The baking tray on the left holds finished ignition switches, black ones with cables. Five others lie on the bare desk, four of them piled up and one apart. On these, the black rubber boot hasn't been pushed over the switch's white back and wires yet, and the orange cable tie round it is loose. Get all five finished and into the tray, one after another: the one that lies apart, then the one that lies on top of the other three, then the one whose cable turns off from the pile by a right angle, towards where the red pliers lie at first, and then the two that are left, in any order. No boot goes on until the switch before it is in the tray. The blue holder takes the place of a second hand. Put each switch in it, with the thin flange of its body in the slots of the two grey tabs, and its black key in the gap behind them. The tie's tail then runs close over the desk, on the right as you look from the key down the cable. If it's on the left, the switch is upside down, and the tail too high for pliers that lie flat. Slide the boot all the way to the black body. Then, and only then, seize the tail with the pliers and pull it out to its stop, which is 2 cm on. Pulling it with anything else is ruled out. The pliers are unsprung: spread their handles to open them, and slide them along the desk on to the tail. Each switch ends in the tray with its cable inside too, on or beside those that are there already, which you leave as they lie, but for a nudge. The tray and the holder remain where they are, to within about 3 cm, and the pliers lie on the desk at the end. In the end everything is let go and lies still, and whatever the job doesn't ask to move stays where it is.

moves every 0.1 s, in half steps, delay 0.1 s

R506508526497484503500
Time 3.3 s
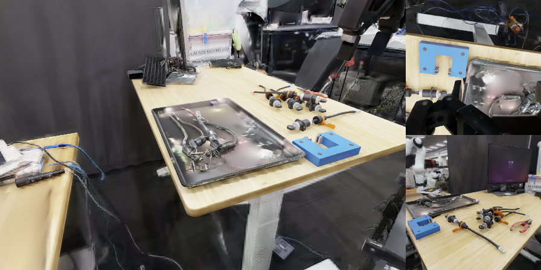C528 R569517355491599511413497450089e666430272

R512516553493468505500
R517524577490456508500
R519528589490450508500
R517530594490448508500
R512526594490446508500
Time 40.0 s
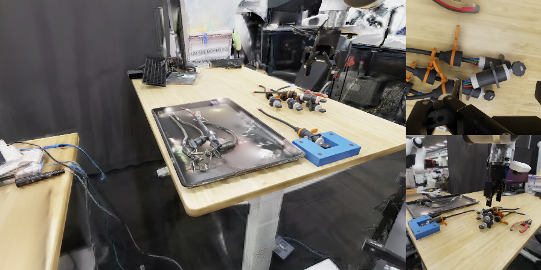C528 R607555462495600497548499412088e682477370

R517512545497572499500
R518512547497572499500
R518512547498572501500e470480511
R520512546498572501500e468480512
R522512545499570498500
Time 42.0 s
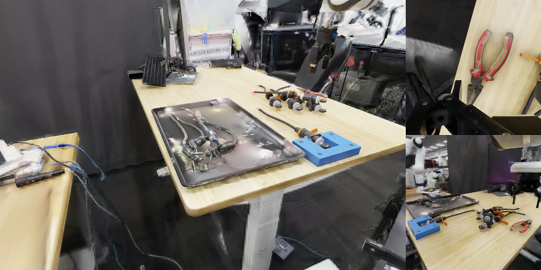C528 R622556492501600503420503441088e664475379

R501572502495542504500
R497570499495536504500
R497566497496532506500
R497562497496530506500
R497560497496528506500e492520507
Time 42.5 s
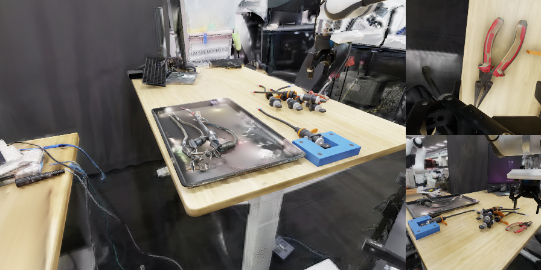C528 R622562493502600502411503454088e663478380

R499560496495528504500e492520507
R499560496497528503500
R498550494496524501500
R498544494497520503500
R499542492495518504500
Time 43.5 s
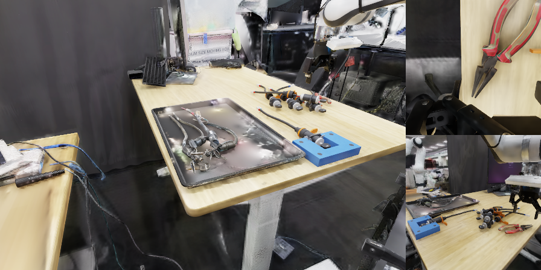C528 R622568493501600501407501464088e662479381

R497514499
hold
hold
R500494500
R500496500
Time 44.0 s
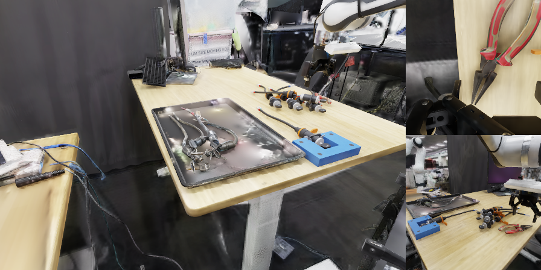C528 R622571493500600501405500468088e662481381

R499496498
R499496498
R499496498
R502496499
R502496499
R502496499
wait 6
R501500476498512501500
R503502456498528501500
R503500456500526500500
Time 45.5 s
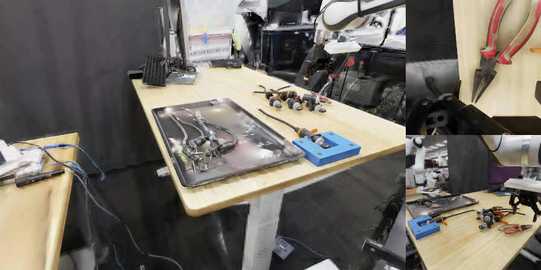C528 R622571492500600501405500470088e662480381

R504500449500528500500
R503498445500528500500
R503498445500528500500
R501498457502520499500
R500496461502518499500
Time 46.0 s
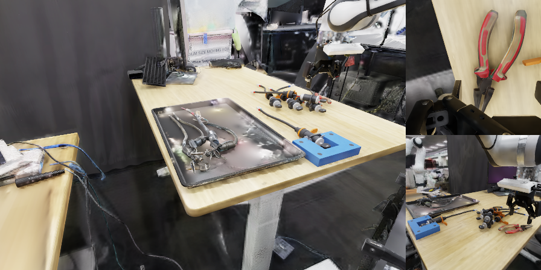C528 R623571485500600500401500487088e667476378

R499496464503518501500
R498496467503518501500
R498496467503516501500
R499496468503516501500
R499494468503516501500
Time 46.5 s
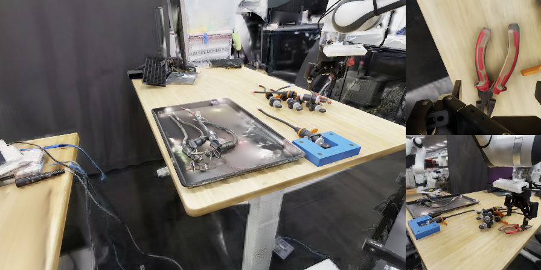C528 R623571481501600500400501497088e670473375

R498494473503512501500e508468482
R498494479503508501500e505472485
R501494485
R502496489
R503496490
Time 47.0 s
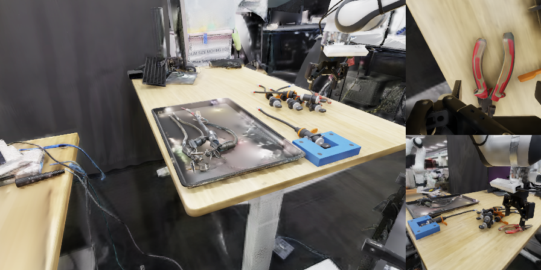C528 R622571478500600500400500502088e672470373

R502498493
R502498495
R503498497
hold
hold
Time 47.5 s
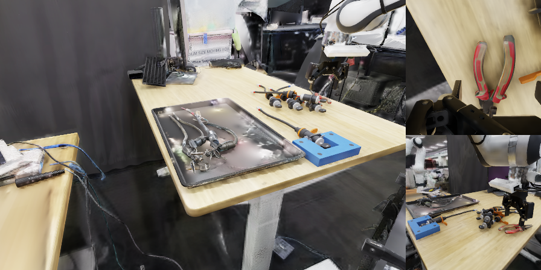C528 R623571477500600501400500504088e672468373

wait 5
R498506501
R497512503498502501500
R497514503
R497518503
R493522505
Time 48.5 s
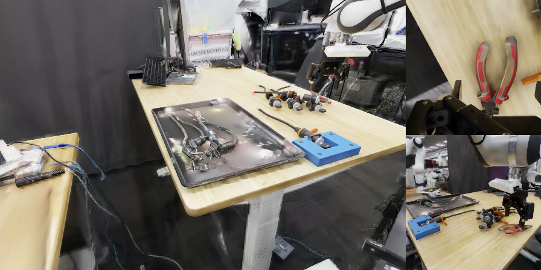C528 R624571477500600501400500504088e672468372

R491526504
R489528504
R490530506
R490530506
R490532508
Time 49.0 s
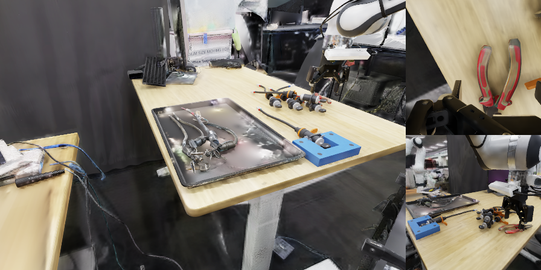C528 R624574476501600500400501504088e672469373

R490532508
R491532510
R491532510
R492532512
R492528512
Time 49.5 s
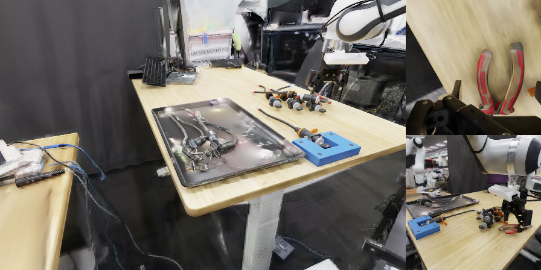C528 R624578476500600500400500505088e672470373

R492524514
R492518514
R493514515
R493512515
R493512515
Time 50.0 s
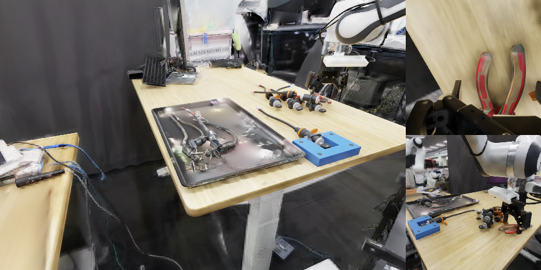C528 R623579475500600499400500505088e672471374

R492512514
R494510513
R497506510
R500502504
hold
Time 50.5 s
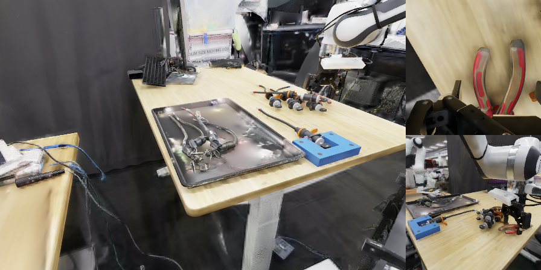C528 R622581477500600501400500504088e671473375

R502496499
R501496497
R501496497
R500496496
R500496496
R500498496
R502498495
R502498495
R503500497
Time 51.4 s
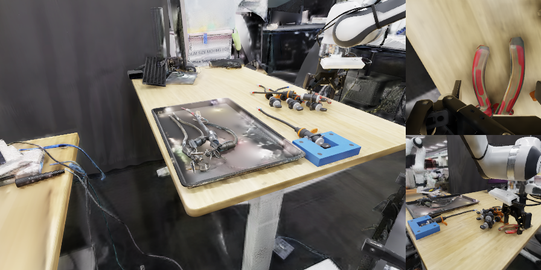C528 R622581478500600501400500505088e671474375

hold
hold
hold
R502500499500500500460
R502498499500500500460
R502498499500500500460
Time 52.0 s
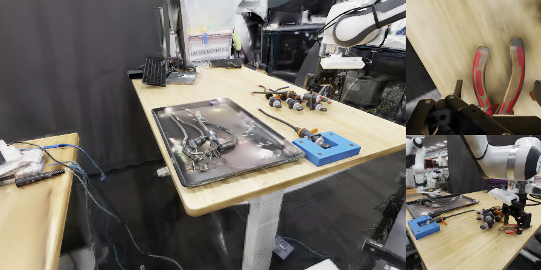C528 R622581477500600500400500505080e671474375

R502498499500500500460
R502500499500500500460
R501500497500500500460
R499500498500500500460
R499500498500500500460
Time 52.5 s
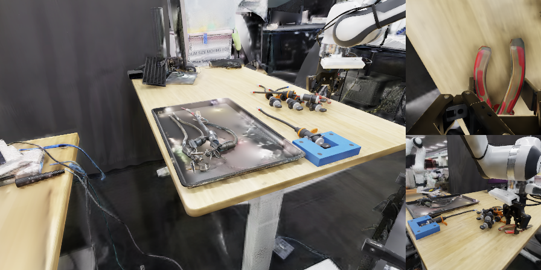C528 R623581477500600500400500505057e671473375

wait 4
R499452498
R499404498
R500368489500498500490
R502348478499496498490
R504384464499478498490e496410456
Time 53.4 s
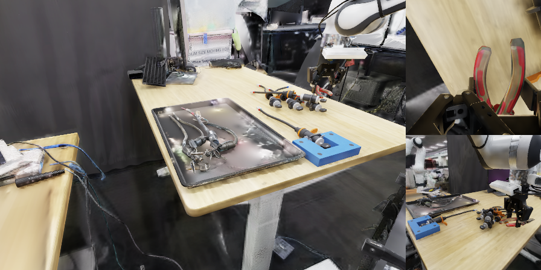C528 R622570478499600501400499505057e672470373

R503426456499462496490e499424460
R503466447499452496490
R501486442499448498490
R501494440498446501490
R501494440500444500490
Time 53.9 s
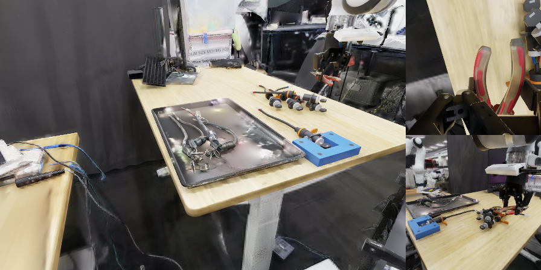C528 R622558471500600500402500481057e673460367

R500492444503444501490
R499490447504444500490
R500490451506444500490e513460461
R499490453506444500490e510458460
R499490453506442500490
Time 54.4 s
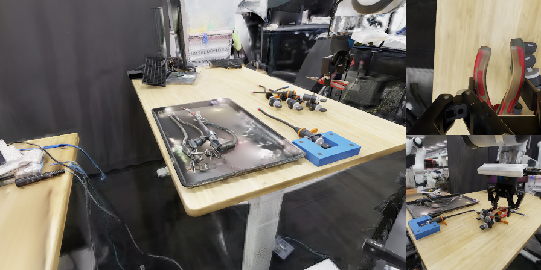C528 R621559460500600498414498449057e679457362

R499488453506442500490
R499488453506444500490
R500488455508444499490
R498490456509444501490
R499490458507444502490
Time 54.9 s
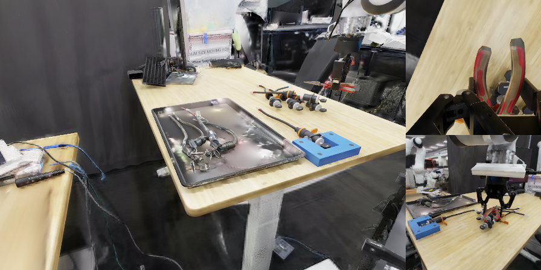C528 R621559450501600497437498422057e682454357

R497490458507442502490e508466460
R498490460507442502490e506466459
R498488460509444501490
R498488460509444501490
R498486460509444501490
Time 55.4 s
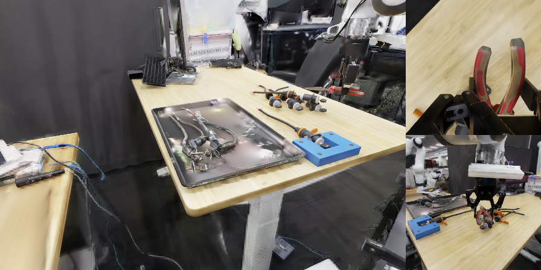C528 R621560440501600497468497405057e686452351

R498488460507444502490
R496488463508444503490
R496490463508444503490
R495490464508444503490e507476461
R492492467508444503490e505478464
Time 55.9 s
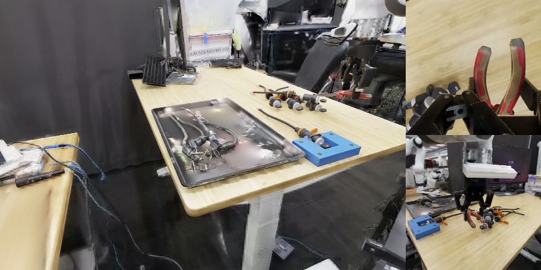C528 R621560430502600497502497400057e689450345

R492496473508442503490
R494500479508442503490
R494522483508458503490
R491540488508474505490
R489556498507486506490
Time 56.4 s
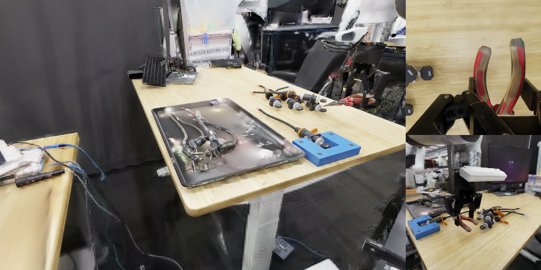C528 R621563422503600497534497406057e692450342

R490562506505492507490
R485554516505496509490e489510528
R481544522505498509490e487510528
R480536525507498508490
R480528527507498506490
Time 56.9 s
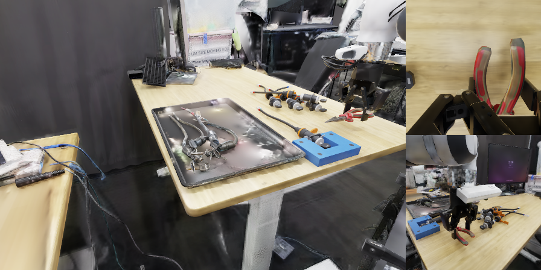C528 R622574419502600497538497407057e692452344

R482522526507500506490
R480518527507502506490
R481510529507502506490
R479510529507502506490
R480512531507504506490
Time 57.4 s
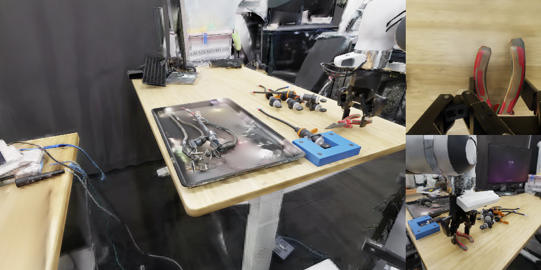C528 R622578418503600497539496408057e691453346

R480514531507504506490
R480512531507504506490
R480508531507504506490
R480502531507504508490
R480500531507504508490
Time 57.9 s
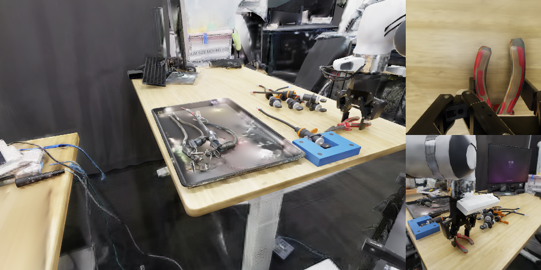C528 R622581418503600498540496408057e691454348

R479498529507504506490
R481498529507504506490
R483498524504504505490
R489500517
R495500508
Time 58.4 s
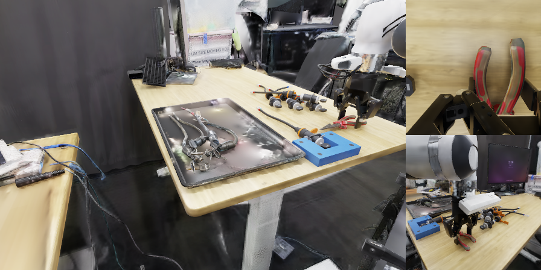C528 R620580422501600500538500408057e691454349

hold
hold
hold
hold
R501500497500500500514
R501500497500500500512
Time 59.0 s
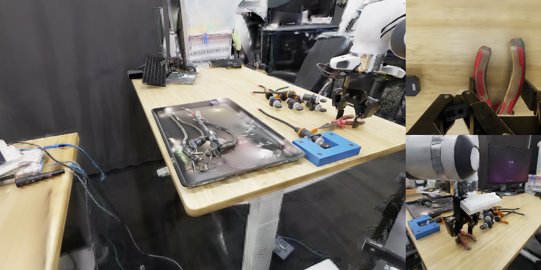C528 R620581423500600500538500407057e690455349

R501500497500500500512
R501500497500500500507
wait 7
R502472499
R501446502
R507438495500498500466
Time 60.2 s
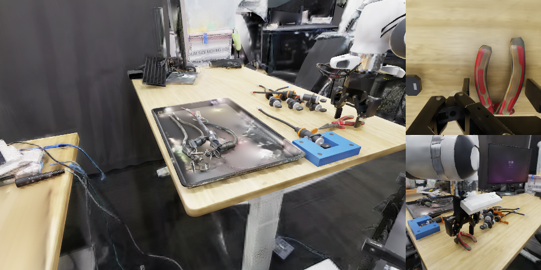C528 R619580423499600501537501407070e691454349

R518442487497498497466
R530464473496496495469
R534482470496494495479
R531492469496494495489
R522494474496494495500e492476479
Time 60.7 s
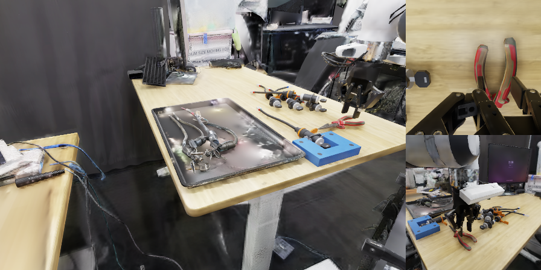C528 R621573423498600502536503407037e692452344

R520492480496494495500e489476483
R519492482497494497500
R521490481499494496500
R520492484499494496500
R514490486499494498500
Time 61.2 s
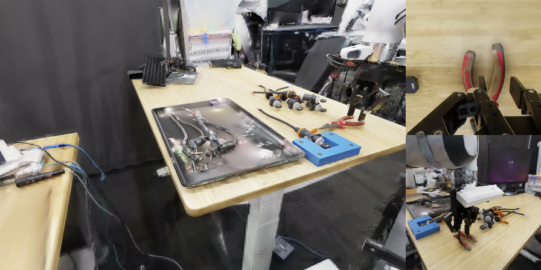C528 R624574420499600501536501407036e693451341

R509490490499494498500
R506488493499494498500
R507488495499494498500
R505488496499494498500
R505490496
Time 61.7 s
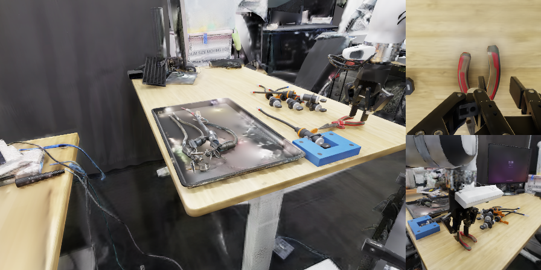C528 R625573419499600501536501407036e693450340

R505494496
R503498497
hold
hold
hold
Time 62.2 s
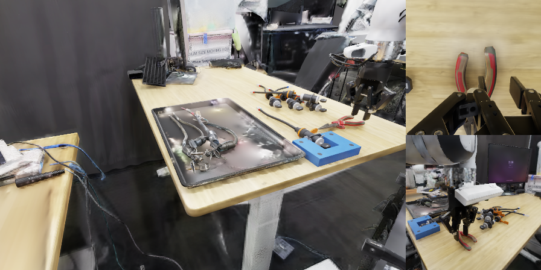C528 R626572418501600500538500408036e692448339

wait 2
R497506503501504502500
R496512506501506502500
R498518505500506500500
R498524505500506500500
R496526506
R492528507
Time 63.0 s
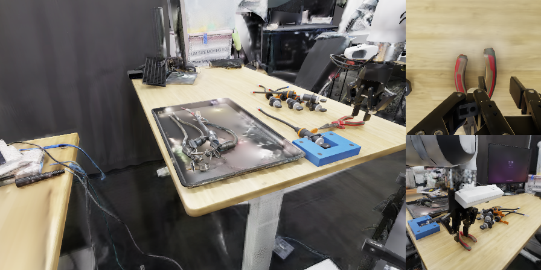C528 R626573418500600500537500407036e692448340

R493530509
R492530512
R492532514
R492532514502506499500
R493528515502506499500
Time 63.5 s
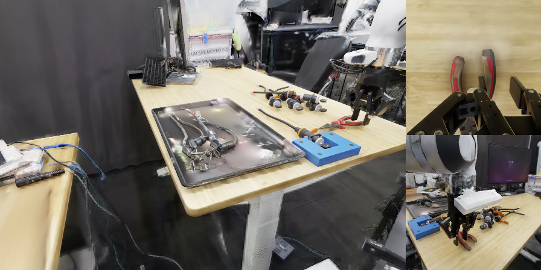C528 R626577417500600500537500407036e691449341

R491522516502506499500
R491518516
R489516517
R491516516
R489516521502504499539
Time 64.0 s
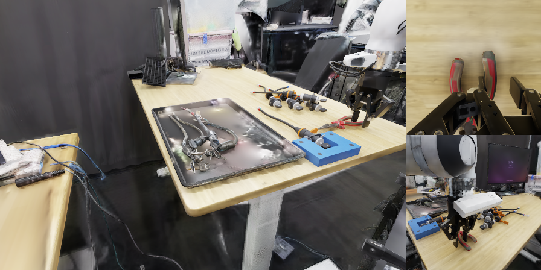C528 R626578417500600500536500407036e691449342

R486514525500504500539
R487510522500502500535
R491508523500502500526
R495508521499502498517
R498508518499502498508
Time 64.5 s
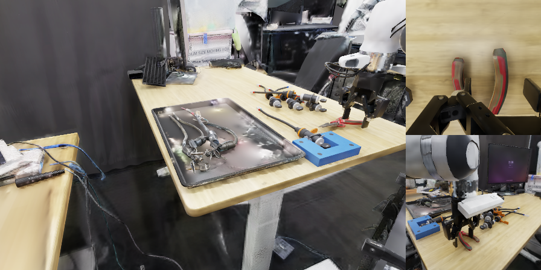C528 R624580421499600501535501406070e691452345

R496508519
R496506519e493508520
R498506516e492508518
R499506509
R500506504
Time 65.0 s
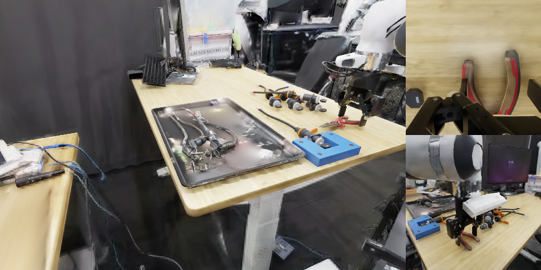C528 R623580424499600502535502406075e690453347

R502504495
R504502488
R507502485
R507502480
R510500475
R512500470
R512498465
R515498462
R515498460
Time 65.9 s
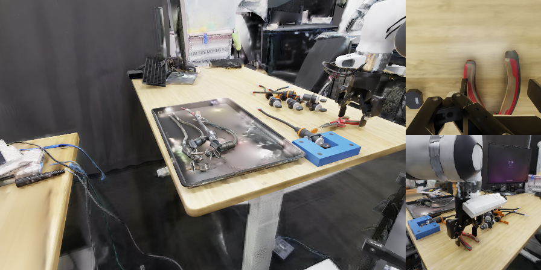C528 R624580424499600501535502406075e690453347

R512498465
R512498470
R510498475
R510498477
R509498477
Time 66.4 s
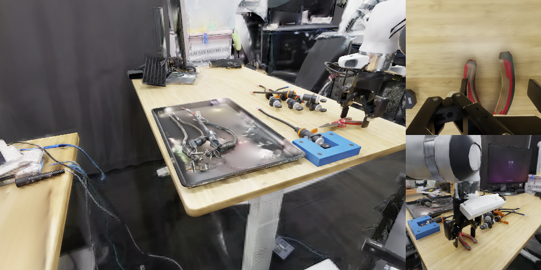C528 R624580422498600501534501406075e691452346

R509498477
R509498479
R508498486
R506498493
R504500499
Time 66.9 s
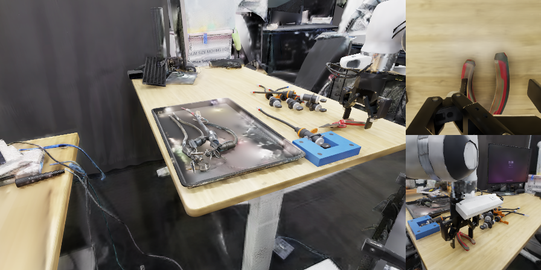C528 R625580419500600500535501406075e691451344

hold
hold
hold
hold
hold
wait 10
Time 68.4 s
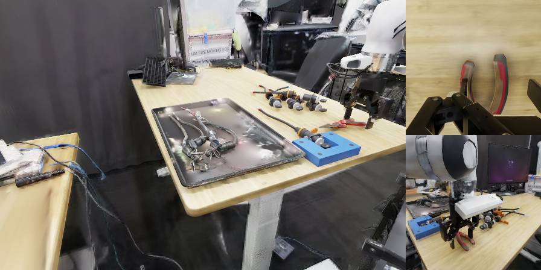C528 R625580419500600500534500406075e691450344

hold
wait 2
R494502507
R492502512
R492502512
R488504513
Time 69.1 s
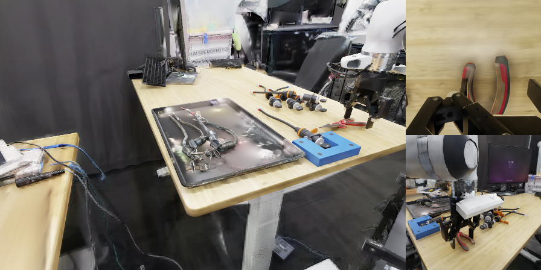C528 R626580420500600501534500406075e691451344

R487506516
R488506513
R487506516
R485506516
R486506514
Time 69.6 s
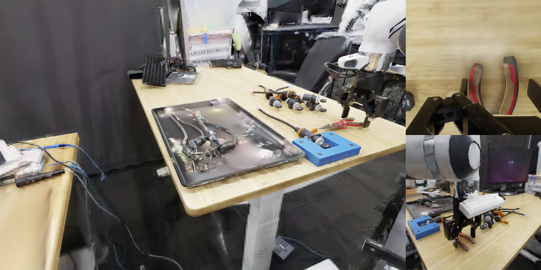C528 R625580422501600501534500406075e690451346

R488504509
R491504505
R495502498
R496502491
R496500491
R499500485
R501498480
R501498480
R503498475
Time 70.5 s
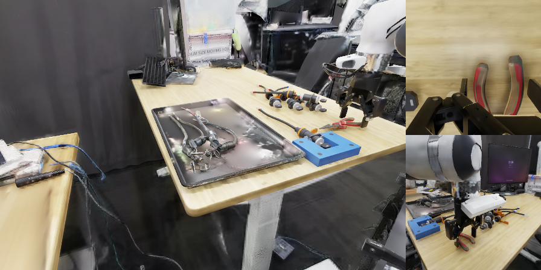C528 R624581423501600500534500406075e690452347

R503496473
R502494478
R501492476
R503488475
R501488476
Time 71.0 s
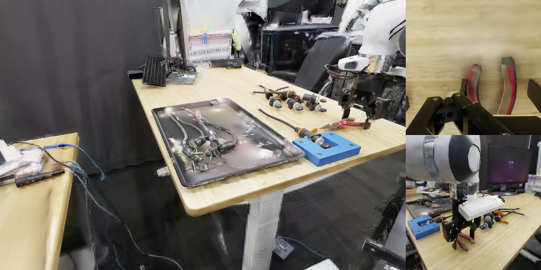C528 R625581420500600499534499406075e691452346

R501490480e493476481
R500490483
R498490488
R498490488
R498490488
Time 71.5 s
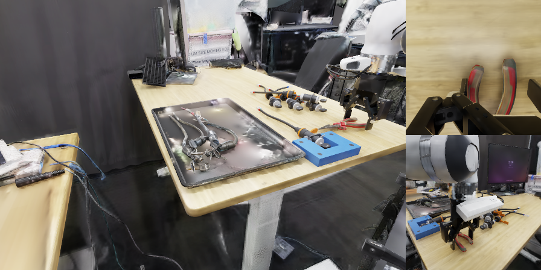C528 R626581419500600499534499406075e691452345

R498490490
R500492494
R500496496
hold
hold
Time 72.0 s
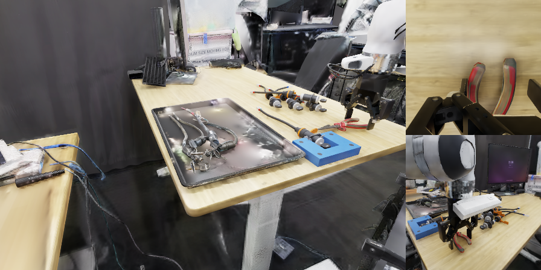C528 R626580418501600501535500406075e690449343

hold
hold
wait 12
R494502507500508500500
R492502512500514500500
R492504512500514500500
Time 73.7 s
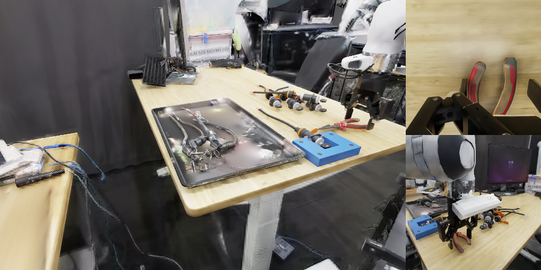C528 R625580418500600500533500406075e690449343

R490506514500516500500
R489508515499518498500
R492508514499514498500
R495508510499510498500
R498506507
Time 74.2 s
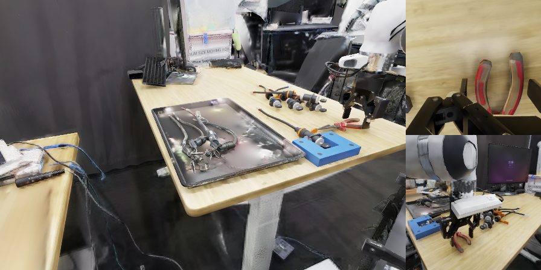C528 R623580419499600501523501403075e689450345

R502506499
R503506492
R505506490
R505504485
R507504478
R507504478
